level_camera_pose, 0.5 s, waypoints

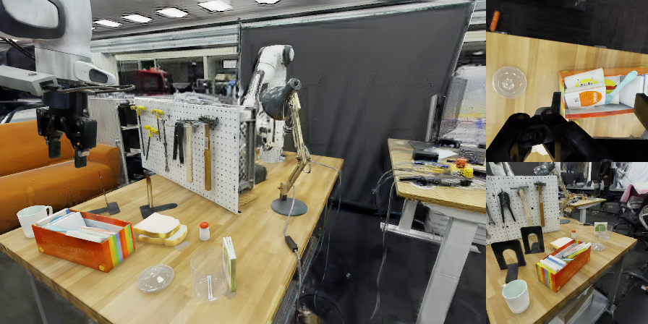R -380 157 496, -17 99 -4, -92 -14 36, 73. Camera 486, 0 30 95, 100 -1 0
R405539374483599496408486536073

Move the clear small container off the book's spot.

R416554374488599496404489525073
